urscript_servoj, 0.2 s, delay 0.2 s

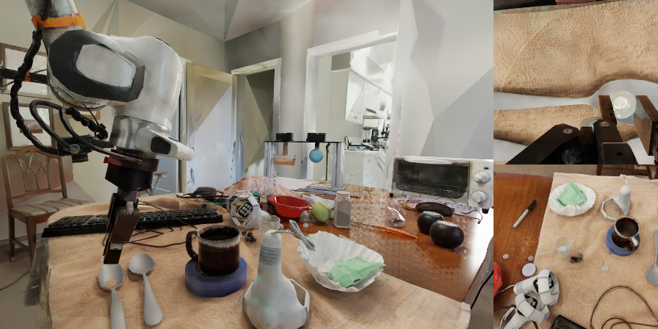R joints -4 -13 5 -171 5 146 5, 251 11 60, -24 3 -97, 15 99 0, 17. Camera 159 -415 242, 66 74 -9, 75 -66 2
servoj([-0.0699, -0.2201, 0.0932, -2.9931, 0.0841, 2.5483, 0.0917])
rq_move(204)

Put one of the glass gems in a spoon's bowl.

servoj([-0.0755, -0.1269, 0.0925, -2.9691, 0.0759, 2.6098, 0.0938])
rq_move(254)
